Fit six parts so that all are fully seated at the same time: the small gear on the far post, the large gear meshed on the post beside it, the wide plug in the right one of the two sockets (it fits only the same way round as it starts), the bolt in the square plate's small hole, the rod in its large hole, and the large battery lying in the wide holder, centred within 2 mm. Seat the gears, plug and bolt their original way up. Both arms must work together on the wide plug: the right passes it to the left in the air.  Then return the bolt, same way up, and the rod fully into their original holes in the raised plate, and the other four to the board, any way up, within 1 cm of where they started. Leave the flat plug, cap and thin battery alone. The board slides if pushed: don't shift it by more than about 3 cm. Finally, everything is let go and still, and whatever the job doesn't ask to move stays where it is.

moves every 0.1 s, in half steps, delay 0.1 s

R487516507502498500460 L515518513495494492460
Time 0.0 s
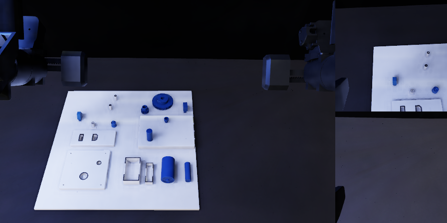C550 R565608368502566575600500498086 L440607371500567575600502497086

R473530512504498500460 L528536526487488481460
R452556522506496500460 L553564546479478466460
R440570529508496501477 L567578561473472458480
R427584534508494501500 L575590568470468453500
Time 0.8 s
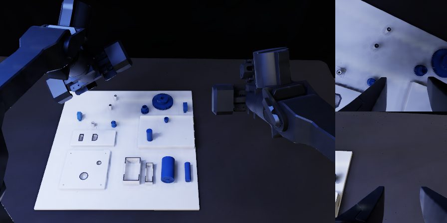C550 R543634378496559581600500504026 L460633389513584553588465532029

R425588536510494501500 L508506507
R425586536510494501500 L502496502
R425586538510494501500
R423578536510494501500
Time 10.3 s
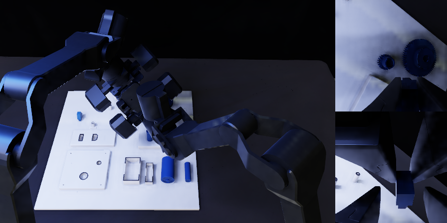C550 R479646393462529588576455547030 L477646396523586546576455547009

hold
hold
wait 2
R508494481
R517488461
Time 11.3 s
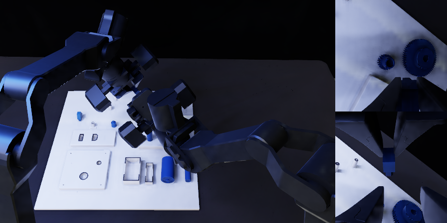C550 R491641381468532589580460544027 L476646395522587545577456546009

R626480474479530514500 L451536458492528523500
R624482474479530512500 L436546445490536531500
R624480474481530513500 L427552438489544539500
R625480472481530513500 L425554436487548543500
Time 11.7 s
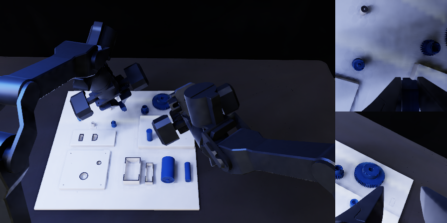C550 R517636376484542589592473529027 L465655385514593535593475527009

R625480472481530515500 L430554440489542537500
R623480471479530514500 L436552447492534529500
R621480471479528514500 L453542462494522520500
R622478473481528513500 L468530473495518514500
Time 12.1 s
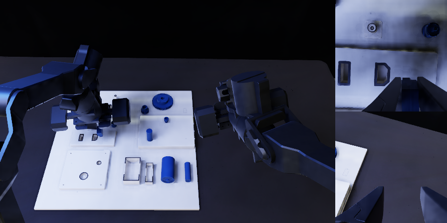C550 R539633371497552585598484514027 L453664375503596527600495505009

R622480473481530513500 L485512489498510506500
R623478471481530513500 L494504496
R616482473481528513500
R608480474483526513500
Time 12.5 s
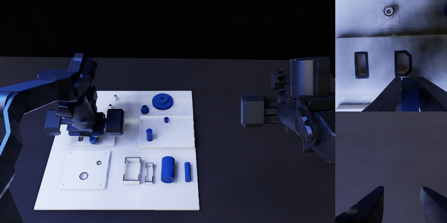C550 R563628365508564577600494494027 L450666373501597525600499499009

R582484480487520509500
R557488486491514507500
R527496494494506504500
R508498499
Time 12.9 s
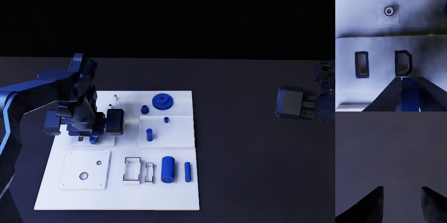C550 R578626362514570570598500481027 L450666373501597525600499499009

hold
hold
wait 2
L499500508
L497502516
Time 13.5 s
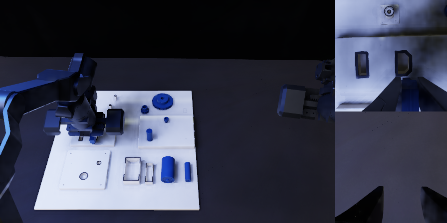C550 R579625362513571569598500481027 L450666373501597525600499499009

L498502520
L498504520
L499504516
L497506514500500502500
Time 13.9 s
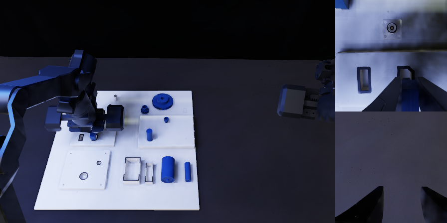C550 R579625362513571569598500481027 L449667376501597525600499500009

L497506508
L500506502
L500506498
L498506496
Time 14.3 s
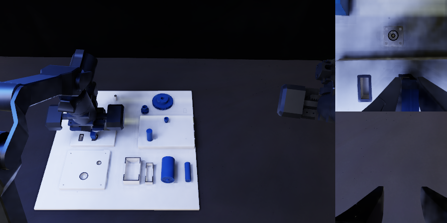C550 R579625362513571569598500481027 L449668377500597525600500500009

L498506494
L500504496
L500504498496500500500
L500504498492500499500
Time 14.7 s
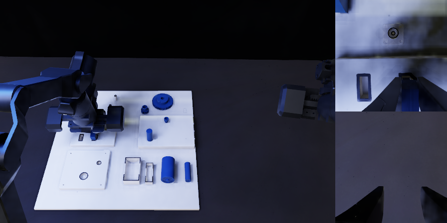C550 R579625362513571569598500481027 L449669377500597526600500500009

L500504500490500501500
L500504502488500501500
L500506502488500499500
L500508502488500499500
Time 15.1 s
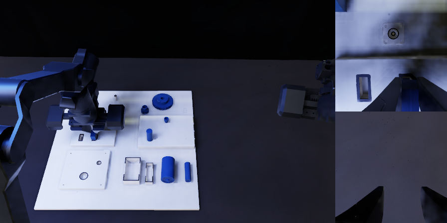C550 R579625362513571569598500481027 L449669377500598519600500500009

L500512502488500499500
L500516502486500501500
L500510502492500501500
hold
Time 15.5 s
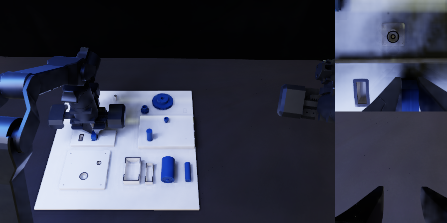C550 R579625362513571569598500481027 L449671378500599511600500500009

L500504498
L500504498
hold
L500504498
L500504498
L500504498
L500504498498500500540
L500504498498500500540
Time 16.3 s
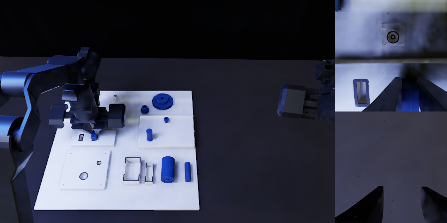C550 R579625362513571569598500481027 L449671378500599511600500500014

L500504500500500500529
L500500500500500500507
hold
hold
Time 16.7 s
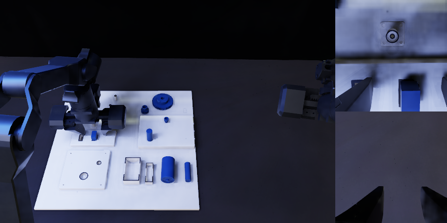C550 R579625362513571569598500481027 L449672378500600510600500500049

hold
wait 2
L500478500
L500456500
L534456525510510499500
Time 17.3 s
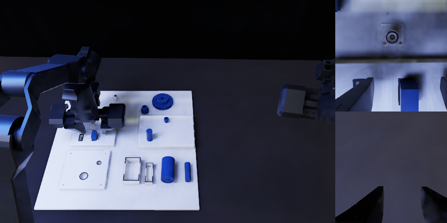C550 R579625362513571569598500481027 L449669378500599510600500500048

L569468546520518498500
L597484562525526494500
L603494568525528494500
L609498573527530494500
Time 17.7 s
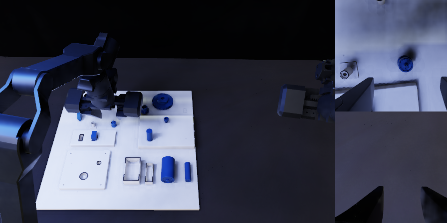C550 R579625362513571569598500481027 L466664389505597524599498484048

L611498573527530494500
L605498568525528494500
L599500564524526496500
L574500548518520497500
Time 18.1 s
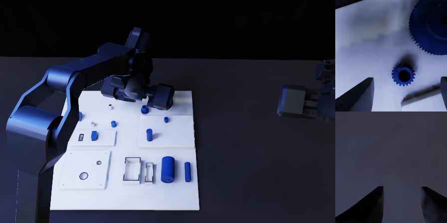C550 R579625362513571569598500481027 L485664401514592537594499467048

L551500534512514497500
L525500516506506498500
L508500505
hold
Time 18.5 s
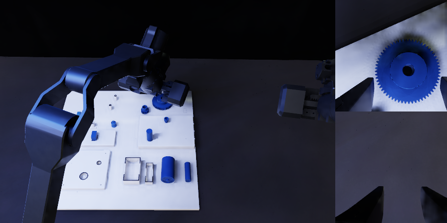C550 R579625362513571569598500481027 L494664407519588543591500459048

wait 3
L506516506
L507530517
L509532519
L509526515
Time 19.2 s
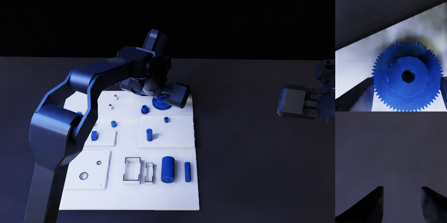C550 R579625362513571569598500481027 L495668408519588543591500459048

L505514508
L502506504
hold
hold
